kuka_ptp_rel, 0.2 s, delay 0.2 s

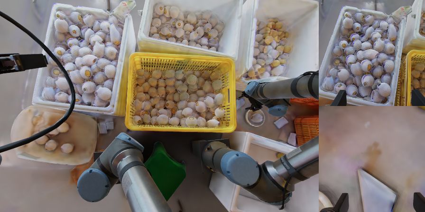R joints -128 -140 -120 -23 98 -151, 284 -605 72, -10 28 -96, 92 38 2, 88. L joints -46 -55 -109 -86 72 40, 375 333 721, 47 -1 -88, 1 -100 1, 88. Camera 198 42 1071, 11 -5 -99, -9 -99 4

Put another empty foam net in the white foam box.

R: PTP_REL {A1 0.03, A2 -2.55, A3 0.99, A4 1.55, A5 0.01, A6 0.04}
